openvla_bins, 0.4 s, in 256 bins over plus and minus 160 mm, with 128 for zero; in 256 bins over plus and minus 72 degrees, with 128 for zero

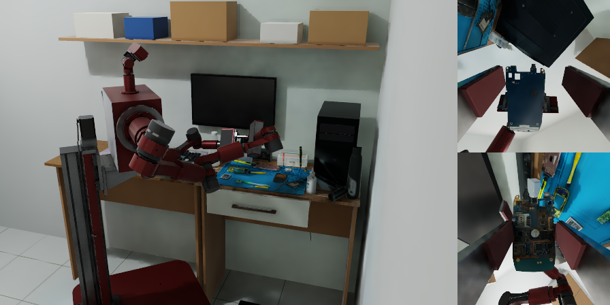R 94 -40 2012, -26 19 95, -10 97 -22, 51. L 94 -39 2072, 90 1 -43, 12 -96 24, 68. Camera 848, 0 -94 -34

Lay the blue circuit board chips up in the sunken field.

128 128 128 128 128 128 119 101 54 134 128 128 128 187
